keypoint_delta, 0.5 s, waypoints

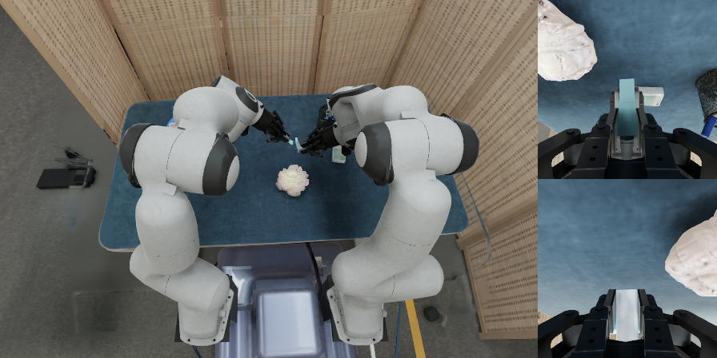R 119 1014 667, -74 67 7, -10 0 -100, 18. L 43 946 674, 67 74 -6, 9 0 100, 16. Camera 1126, -1 89 46, 100 2 0

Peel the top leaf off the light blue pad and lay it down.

R500500500498500482502500518 L499500499508491500509490500
